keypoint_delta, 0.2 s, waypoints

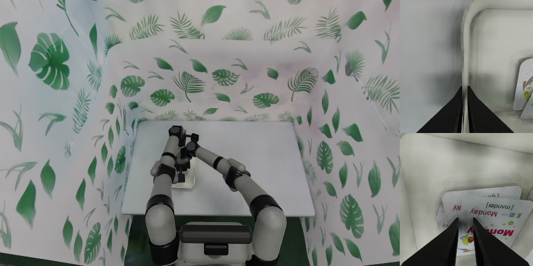R -135 1213 540, -8 100 0, -99 -8 -6, 19. L -141 1214 698, -1 100 -4, -7 -4 -100, 5. Camera 1242, -2 84 54, 100 2 0

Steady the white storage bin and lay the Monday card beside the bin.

R498495500500502499491499500 L501500501502500504501500493
